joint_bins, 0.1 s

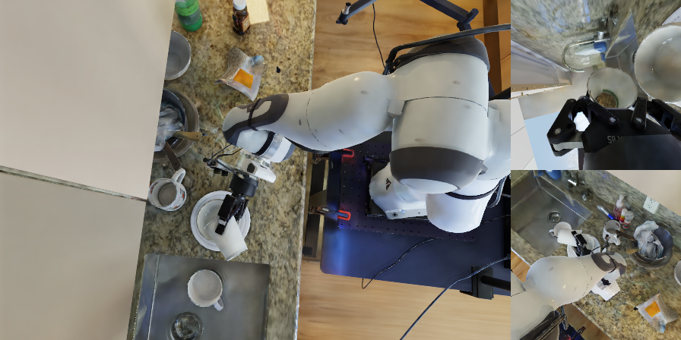R joints -5 22 -2 -137 97 100 121, 511 184 328, 29 95 -12, -23 -5 -97, 81. Camera 431 149 1181, 1 -16 -99, -99 -10 0

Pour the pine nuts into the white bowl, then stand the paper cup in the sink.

127 132 128 130 128 123 132 234
